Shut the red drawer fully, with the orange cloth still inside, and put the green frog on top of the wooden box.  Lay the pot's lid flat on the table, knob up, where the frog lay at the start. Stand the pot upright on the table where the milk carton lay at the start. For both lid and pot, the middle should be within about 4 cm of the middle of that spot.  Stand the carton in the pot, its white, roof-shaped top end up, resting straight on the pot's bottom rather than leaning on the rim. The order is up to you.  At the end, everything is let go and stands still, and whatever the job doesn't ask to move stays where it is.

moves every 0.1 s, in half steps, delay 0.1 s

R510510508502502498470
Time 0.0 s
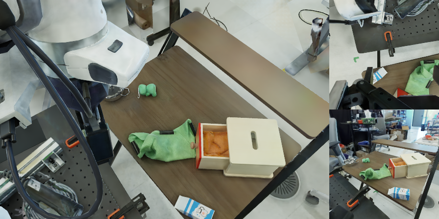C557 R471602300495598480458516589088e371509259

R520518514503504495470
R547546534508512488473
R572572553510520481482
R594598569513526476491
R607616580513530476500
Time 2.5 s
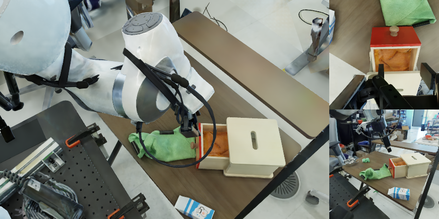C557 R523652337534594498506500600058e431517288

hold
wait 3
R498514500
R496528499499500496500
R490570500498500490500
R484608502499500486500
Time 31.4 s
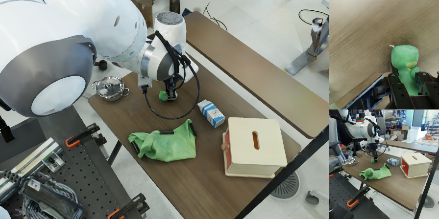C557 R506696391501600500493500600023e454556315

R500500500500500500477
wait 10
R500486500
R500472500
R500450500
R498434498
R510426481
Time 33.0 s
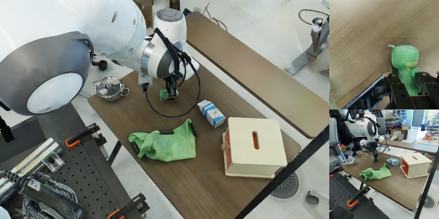C557 R507693391502600500493500600022e454554314

R520422463497498505490
R546414434497498507490
R566406413498494509490
R583402397498494511490
R590400391498492511490
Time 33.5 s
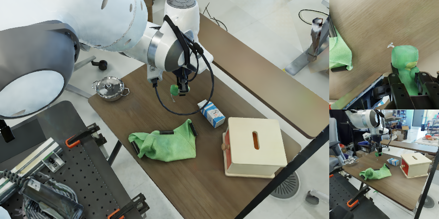C557 R518678383505600500493500600022e453546308

R594408390498492511490
R595418394498490511490
R602438399500490510490
R609454401502490510490
R615478404503490512490
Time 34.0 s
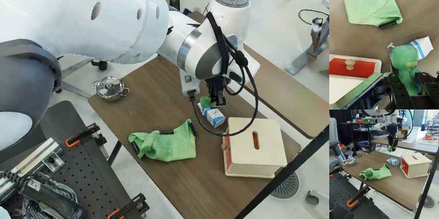C557 R539662359505600498491502600022e455540295

R619496403503492512490
R614516416503492512490
R607530430504492509490
R581546459504492509490
R557554481506494509490
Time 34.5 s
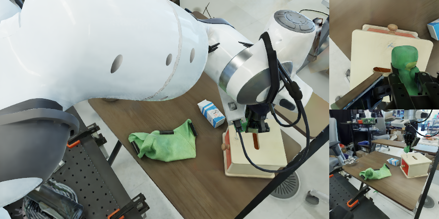C557 R560659338503600497489503599022e461545288

R533552503504494509490
R517546512504494509490
R510530516504494507490
R506518515504496507490
R506510515504496507490
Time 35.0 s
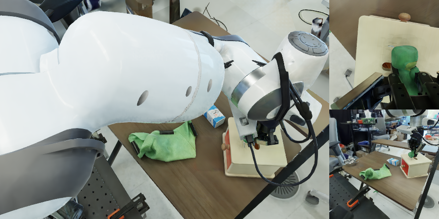C557 R565667335502600498488502599022e465552287

R506508515503496505490
R503508514504496507490
R501510514504496507490
R503508512503496505490
R508504508
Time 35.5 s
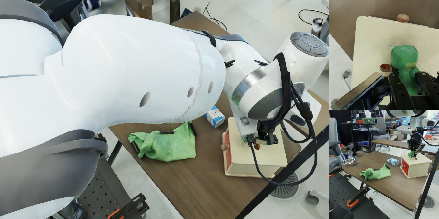C557 R564667336501600499487502599022e465553288

R507500505
R507496503
R502496500
R500496500
hold
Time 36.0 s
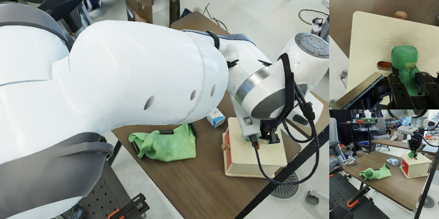C557 R566668337500600500486500599022e466556288

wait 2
R498498498
R498498498
R498498498
R498498498
R498498498
R498498498500500500538
R498498498500500500538
R498498498500500500537
R498498498500500500529
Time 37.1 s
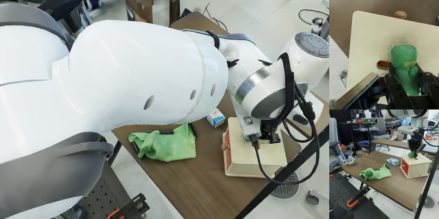C557 R566668337500600500486500599035e466556289

R498484498500500500521
R498470498500500500512
R496444499
R496424499
R481428506
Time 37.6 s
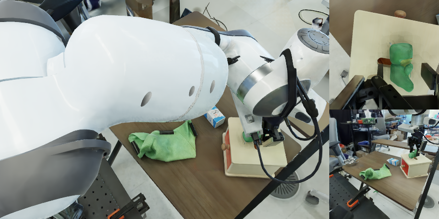C557 R566664337500600500486500599060e465554288

R466444512
R425474532
R389500546
R358516561
R342522571
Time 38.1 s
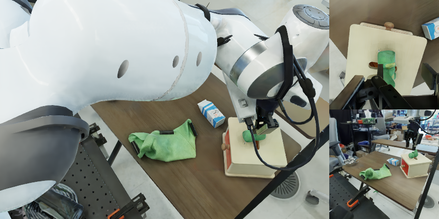C557 R558657342498600500484500599060e461546289

R332524573
R331522570499504496500
R333522567499504494500
R337520566501504494500
R339520568500504492500
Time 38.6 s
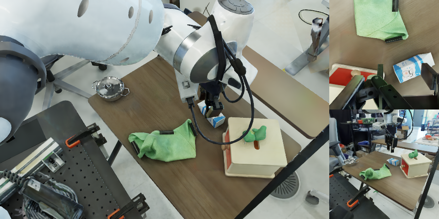C557 R531663357496600499484500599060e453536294

R341520567500502492500
R343520569502502491500
R348520570502502491500
R350520571502502491500
R351520575502500491500
